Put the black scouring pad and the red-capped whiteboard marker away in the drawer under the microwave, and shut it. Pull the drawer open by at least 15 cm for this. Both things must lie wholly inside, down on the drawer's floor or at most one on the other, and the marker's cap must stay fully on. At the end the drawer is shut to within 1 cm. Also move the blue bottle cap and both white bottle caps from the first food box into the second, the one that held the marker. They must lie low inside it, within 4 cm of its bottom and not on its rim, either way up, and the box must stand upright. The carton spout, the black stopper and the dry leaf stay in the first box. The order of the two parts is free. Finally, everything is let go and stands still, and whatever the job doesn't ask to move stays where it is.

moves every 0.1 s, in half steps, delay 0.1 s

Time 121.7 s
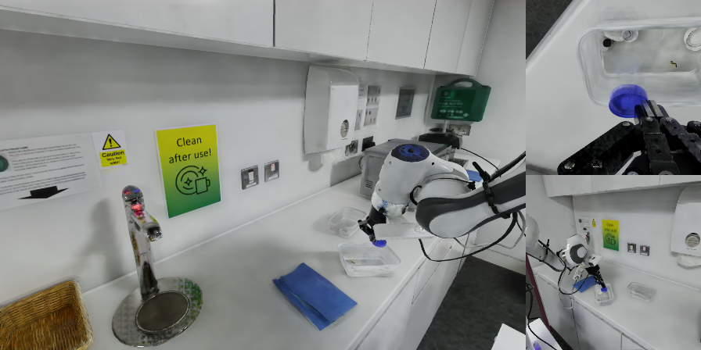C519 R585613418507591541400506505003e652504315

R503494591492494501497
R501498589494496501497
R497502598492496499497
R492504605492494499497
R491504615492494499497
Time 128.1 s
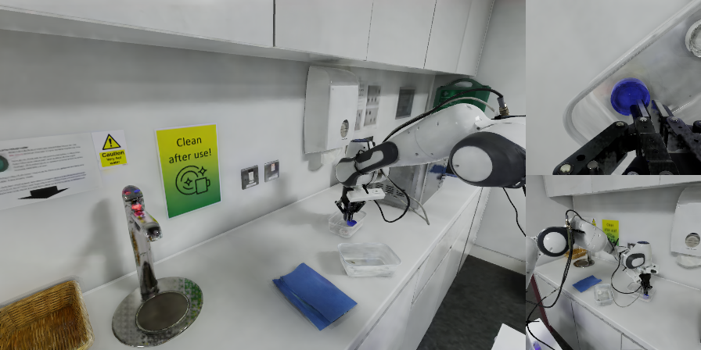C519 R589632485502599512401504487012e617529367

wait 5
R498494500
R498492500
R498458498
R497424496498500502500
R496388489490502504500
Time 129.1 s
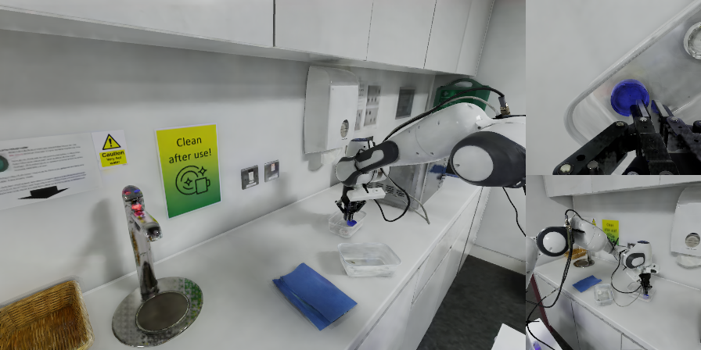C519 R588629484502599511401503487012e617528366

R496366478483506505500
R493390457481506505507
R485424438481508507507
R477460427481508507500
R471488414481508507500
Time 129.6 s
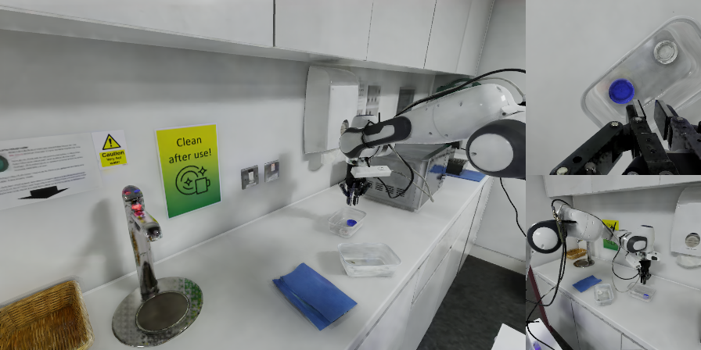C519 R588609476499600500401499488019e621523362

R470502406481508507500
R471508400483508507500
R470508394483508507500
R471506389483510507500
R471504389483510509500
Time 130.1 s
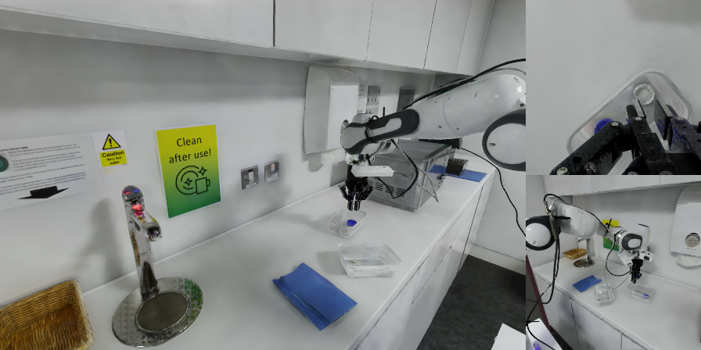C519 R583610460497599488401496491019e623518356

R473502389485510509500
R475502389485510509500
R475504389483508507500
R473504389483508507500
R473504389483510507500
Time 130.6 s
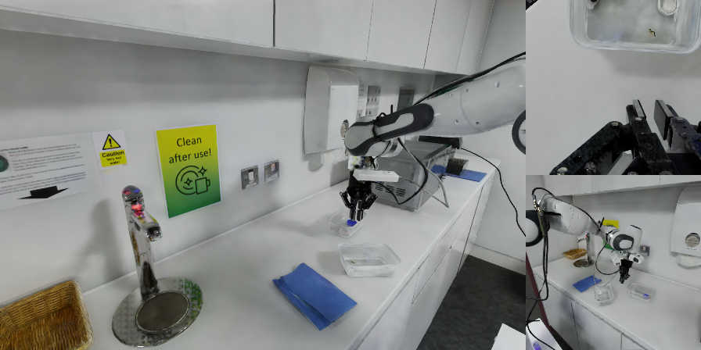C519 R579610441493597478401492494019e626513349

R474504393485510507500
R474508393483510509500
R474512393483510509500
R476516395483510507500
R478538408481512507500
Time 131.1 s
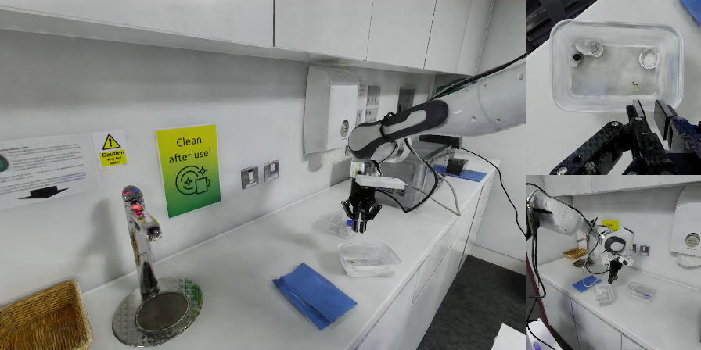C519 R575612423489594468401488498019e629510343

R479558423481512507500
R481572436481512507500
R484576456487510504500
R483574474495506505500
R482568489
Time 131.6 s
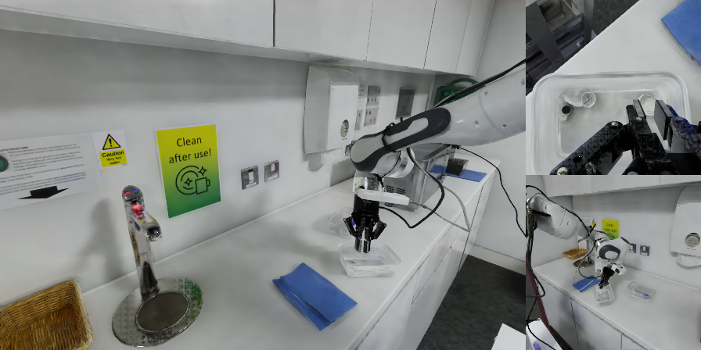C519 R574622410486589457401486504019e630510342

R481552497503504504500
R482544501505504503500
R482538503505504503500
R484536503505504503500
R485530505505502503500
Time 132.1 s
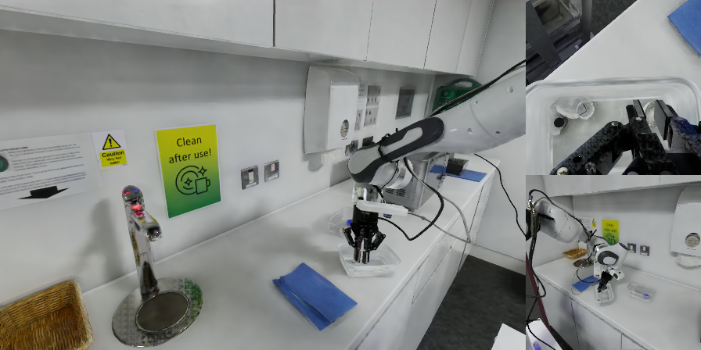C519 R573628408485589457401486504019e628510343

R487524506
R487520508
R488518510505504503500
R488518510505504503500
R488518510505504503500
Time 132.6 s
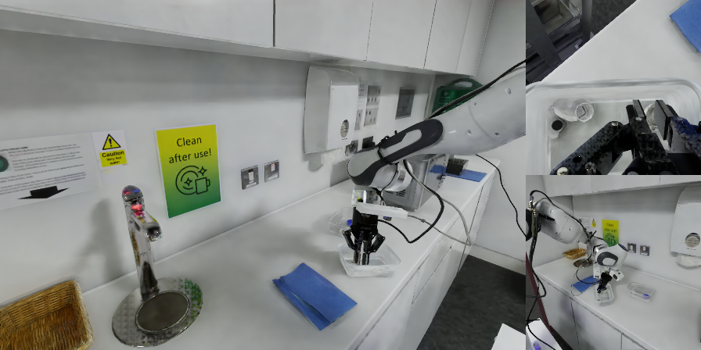C519 R572629409485589458401485504019e628511343

R491516508
R495510505
R499510504
R500512502
R500516502
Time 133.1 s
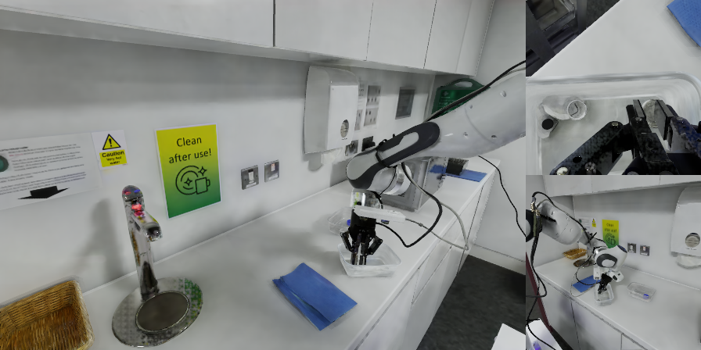C519 R571631409484590459401484505019e627511343

R500518500
R500516500
R500510500
hold
hold
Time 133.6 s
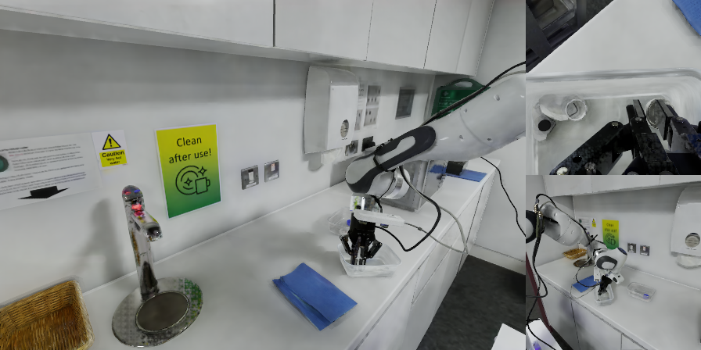C519 R571634409484590459401484505019e626512344

hold
hold
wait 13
R500498500500500500481
R502498500498500500481
R502498500498500500484
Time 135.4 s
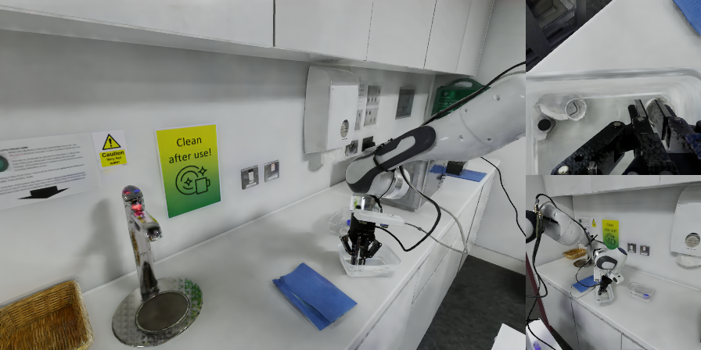C519 R571634409483590459401484505004e626512344

R502500500498500500494
hold
hold
hold
hold
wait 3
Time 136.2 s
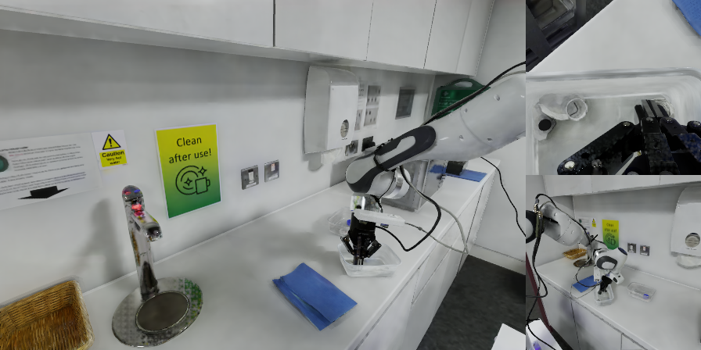C519 R571634409483589459401484505003e626512344

hold
hold
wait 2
R503482504
R507464505
R510436509
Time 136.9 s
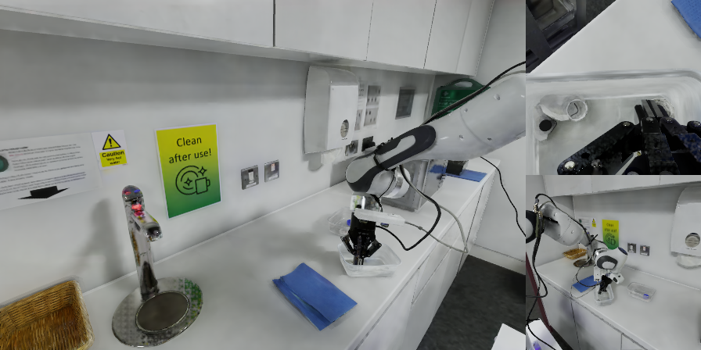C519 R571632409483589458401484505003e627511344

R512412512
R515394514
R519386517503500495497
R518416511503502493497
R515452506503502493497
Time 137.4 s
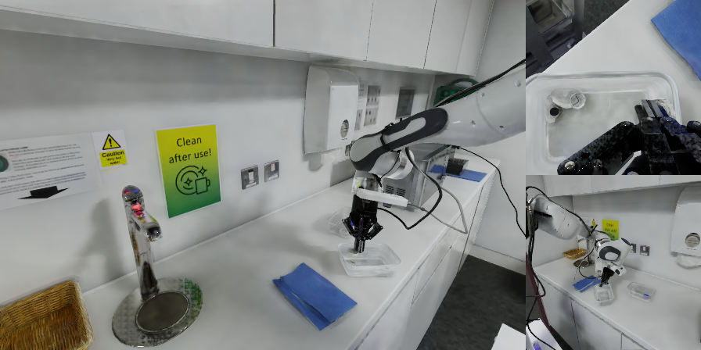C519 R572614413481588457402481504003e630510341

R514484500503502491497
R514500498503502491497
R512504498503502491497
R512502498503502491497
R508502497503502493497
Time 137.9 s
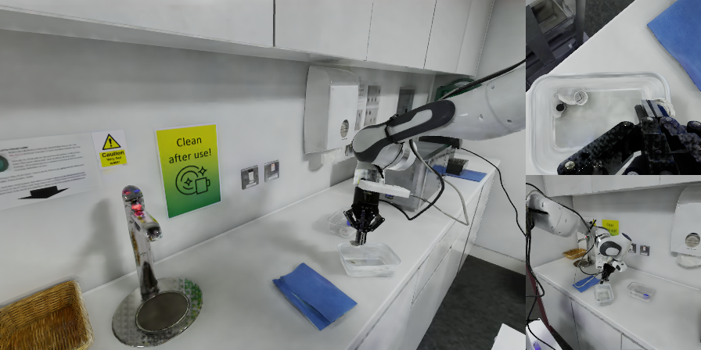C519 R573613413483589458402483505003e631509340

R503500495
R501500496
hold
hold
hold
